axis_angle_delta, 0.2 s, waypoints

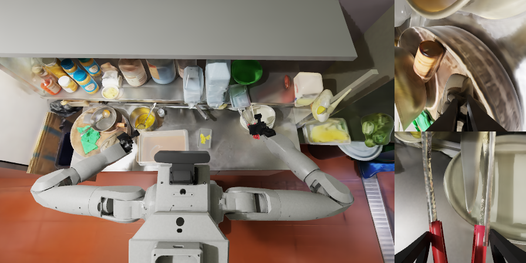R 496 -443 204, 61 17 -78, 25 -97 -2, 63. L 450 482 123, 61 37 -70, -56 -42 -71, 9. Camera 28 -48 1410, 33 0 -94, 0 -100 0

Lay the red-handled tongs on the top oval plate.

right position: 2.5 -7.5 -1.0; rotation: -0.28 -0.27 0.92 2.8; gripper: 2.1
left position: -0.2 0.0 -0.2; rotation: -0.03 0.98 0.20 0.1; gripper: 0.0
